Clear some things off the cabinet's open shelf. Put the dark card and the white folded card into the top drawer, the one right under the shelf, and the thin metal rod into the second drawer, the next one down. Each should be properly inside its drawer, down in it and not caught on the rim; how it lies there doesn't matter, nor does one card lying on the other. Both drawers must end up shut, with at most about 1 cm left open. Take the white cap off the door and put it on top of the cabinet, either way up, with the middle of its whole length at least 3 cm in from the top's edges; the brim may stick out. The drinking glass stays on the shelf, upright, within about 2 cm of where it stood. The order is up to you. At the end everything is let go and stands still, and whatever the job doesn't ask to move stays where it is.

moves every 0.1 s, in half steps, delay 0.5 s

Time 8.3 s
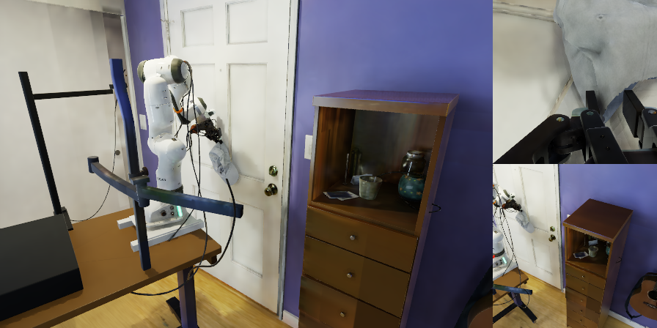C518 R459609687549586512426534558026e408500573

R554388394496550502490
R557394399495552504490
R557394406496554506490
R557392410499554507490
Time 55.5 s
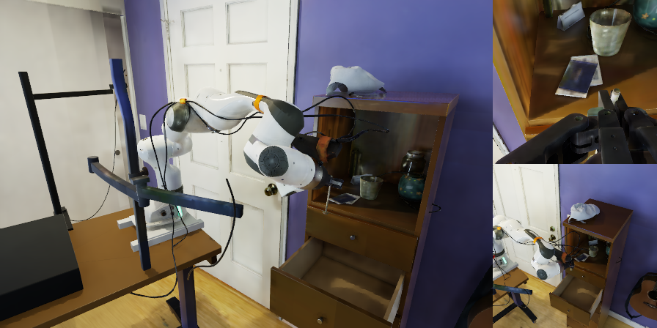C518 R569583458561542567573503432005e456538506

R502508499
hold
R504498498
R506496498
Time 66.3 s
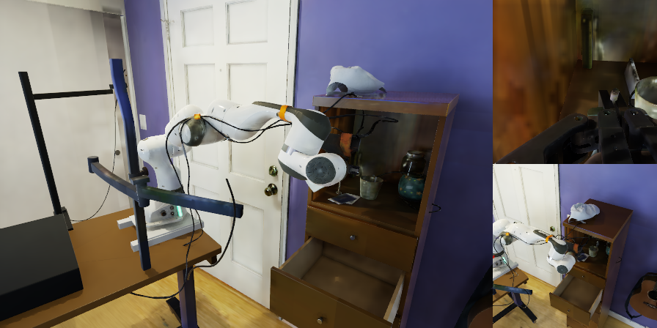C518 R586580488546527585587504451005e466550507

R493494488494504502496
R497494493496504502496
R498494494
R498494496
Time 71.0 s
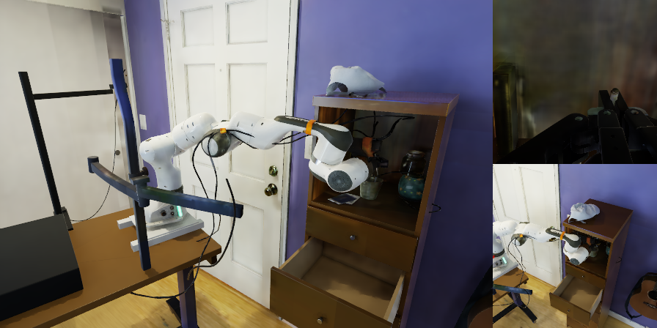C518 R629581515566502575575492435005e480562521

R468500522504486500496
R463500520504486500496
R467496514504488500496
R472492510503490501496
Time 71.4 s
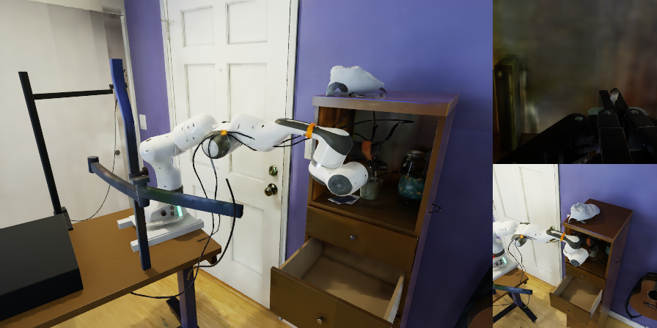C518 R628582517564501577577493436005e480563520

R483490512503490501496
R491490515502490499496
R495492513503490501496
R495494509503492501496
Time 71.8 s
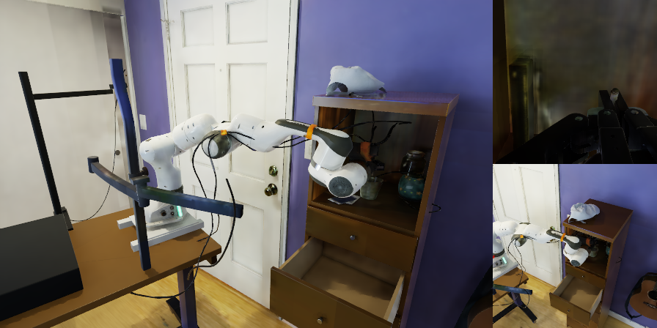C518 R625583519561500580579493440005e480562520

R488494512503490501496
R478496516503488503496
R470498515504486505496
R464500511505484507496
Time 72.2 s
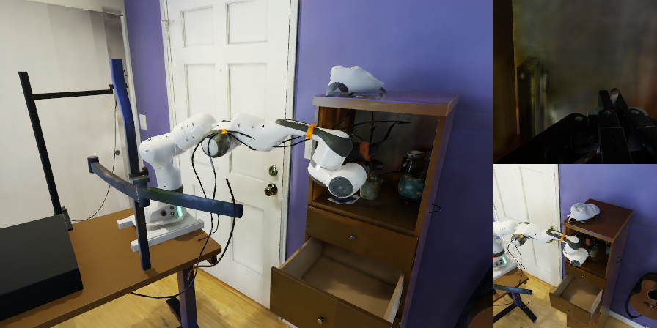C518 R625583521559499581580494441005e480562520

R457500506506484508496
R452498501508484508496
R450496495508484509496
R449494492507484510496
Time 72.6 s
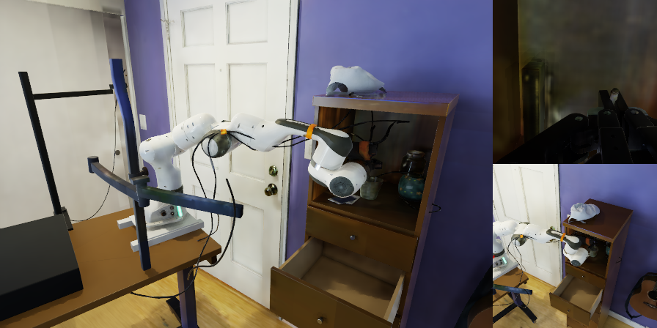C518 R624582522557499582582493443005e480562520

R450494491507486510496
R455494491506488508496
R458494494506488508496
R461494495506488508496
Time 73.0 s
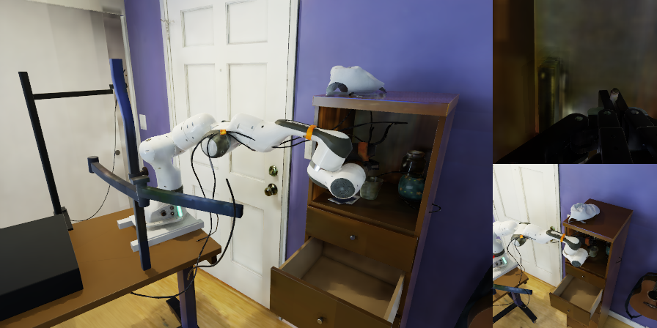C518 R620583523553499585585495447005e479562519

R463494496506488508496
R463494494503488507496
R467494495503490507496
R472494497503492507496
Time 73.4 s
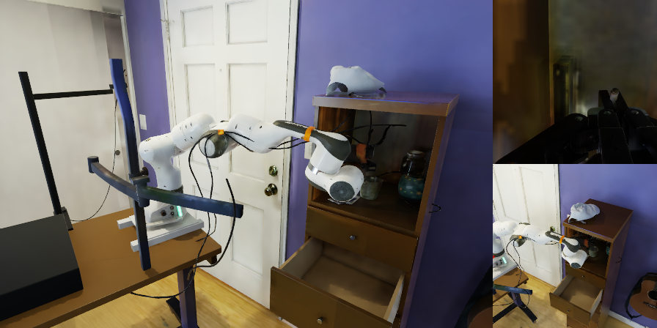C518 R615584521550498587587498450005e478562518

R477494497502492506496
R478494501502492506496
R480494500502494506496
R480494500502494506496
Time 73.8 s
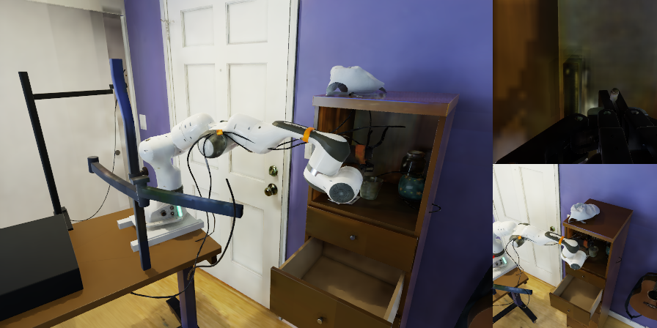C518 R612584520547498588588500453005e478561517

R484494498502496504496
R488494498
R494496501
hold
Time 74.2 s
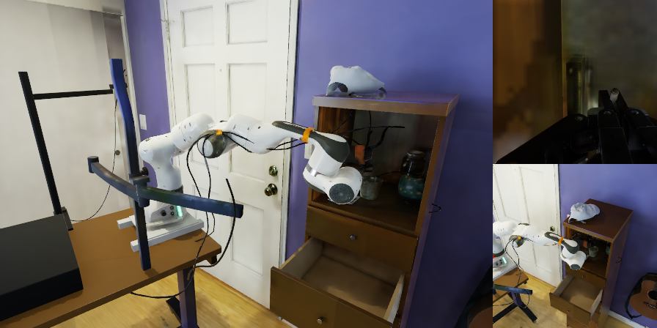C518 R611584520546498589589500454005e477561516

hold
hold
hold
hold
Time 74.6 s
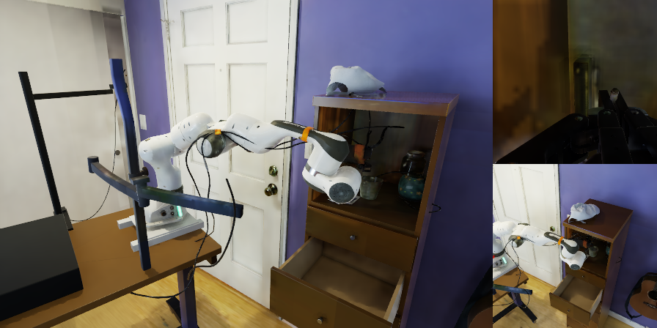C518 R609583520545498589589502455005e477561516

hold
hold
hold
hold
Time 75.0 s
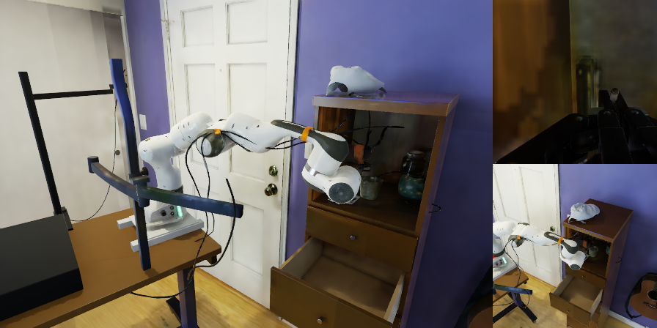C518 R609583520544498590590503456005e477560516

hold
R511486500498502501496
R517470504497504503496
R518452501499502503496
R517438499501500502496
R496452476
R476470454499498503496
R462488442498498505496
R448498429496498506496
R440500426492498508496
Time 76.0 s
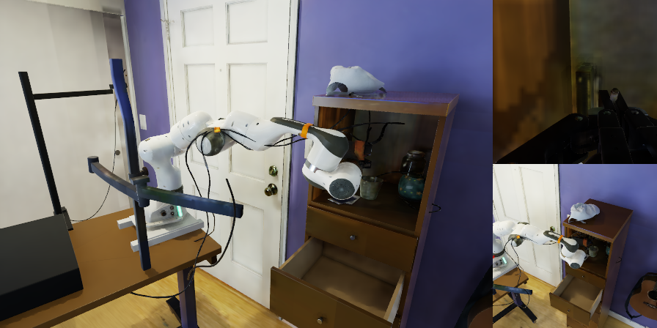C518 R609577520544498590590503456005e476558516

R444502435492496508496
R443504438488498512496
R444510437484500513496
R449512443482502514496
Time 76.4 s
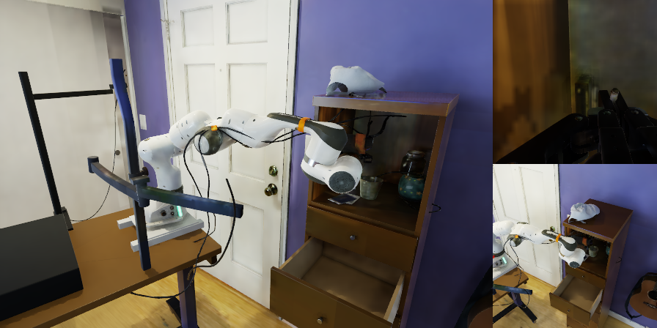C518 R606574513545499589589503455005e474557514

R449514442480502515496
R447516442478504516496
R450518445478504516496
R463512464486502513496
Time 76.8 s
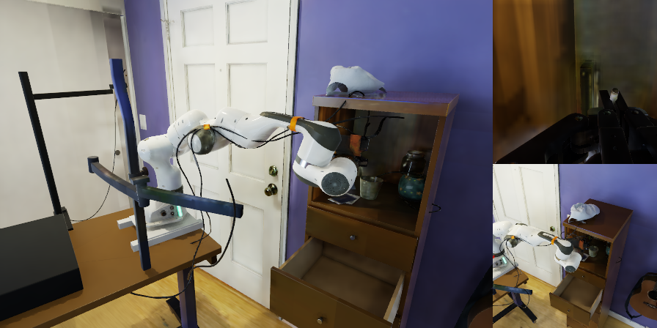C518 R597574502545506589589503455005e470556510

R468510472487502510496
R473512479489502509496
R474514481489502509496
R477512482490502507496
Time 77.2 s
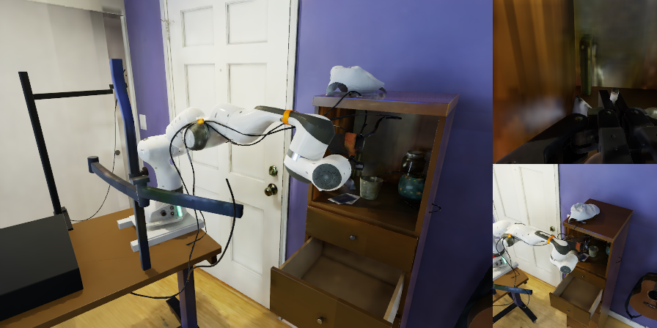C518 R590577492547518586587504452005e467552508

R481510482492500506496
R485510485491500504496
R487510486493500503496
R488508488493500503496
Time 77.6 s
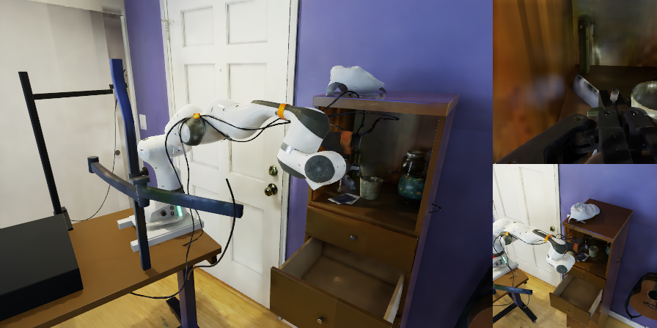C518 R586578487548526584586505450005e465549507

R488508488493500503496
R490506491494500501496
R492504497
R496504502
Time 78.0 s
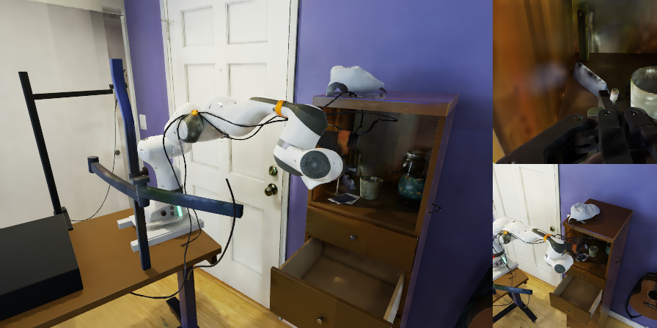C518 R583579484548530582586505448005e464547507

R499504503
R502506504
R502506504
R502506504
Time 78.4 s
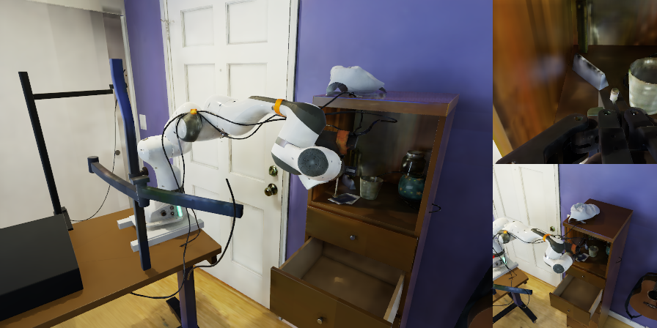C518 R582579482548533581585505448005e464546507

R502504504
R503502503
hold
hold
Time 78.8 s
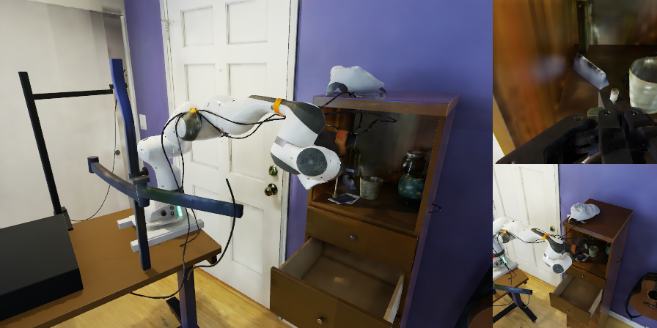C518 R581580482548533581585505448005e463546507

hold
hold
hold
hold
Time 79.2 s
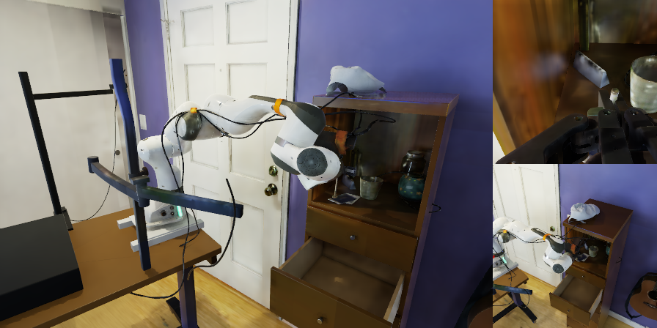C518 R581580482548533581585504448005e464546508

hold
R518492523507498497496
R536486548514496492496
R547480563521494489496
R557478576526494484496
R559480577528494484496
R559482571528496484496
R560482568528496484496
R562482567527496486496
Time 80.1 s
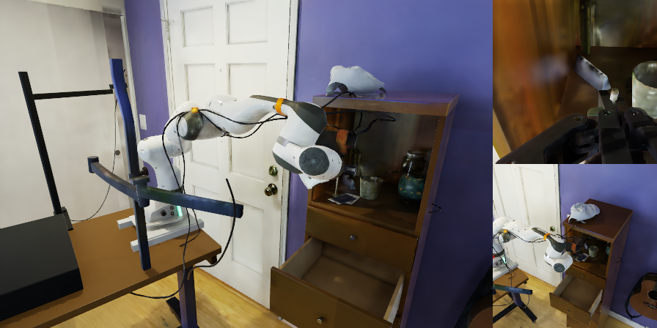C518 R584579487547530583587504450005e465546509

R556482559523498488496
R558486560519498489496
R561486561516498491496
R554488549512500493496
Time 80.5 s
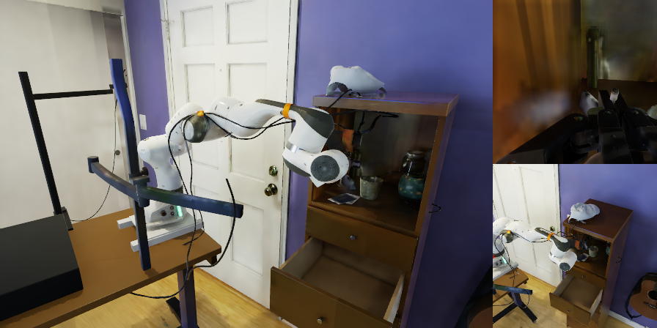C518 R592576499545517588589504454005e468548511

R556490550511500495496
R560490553512500497496
R500500500500500500496
R500500500
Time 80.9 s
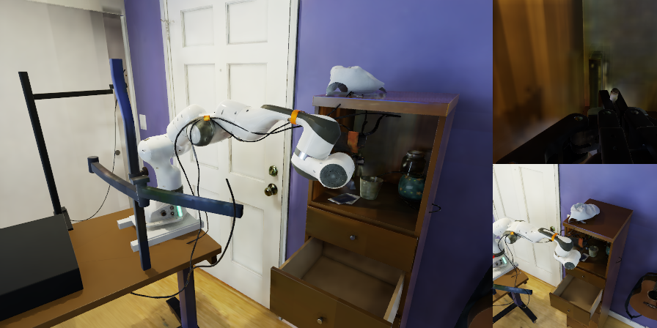C518 R599575511543508590590504457005e471550513

R487500484
R481498476
R482498477
R484496483
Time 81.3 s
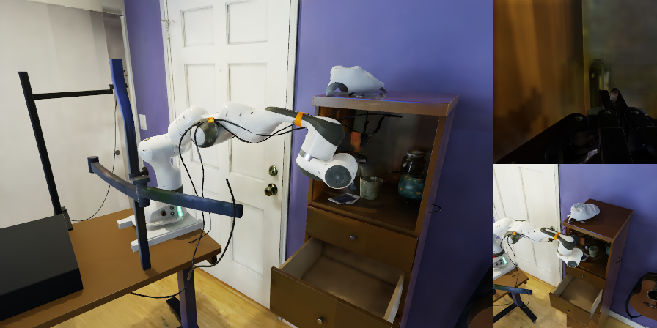C518 R602575516542506590590505457005e473552515

R485496491
R488496497
R488496498
R488496498
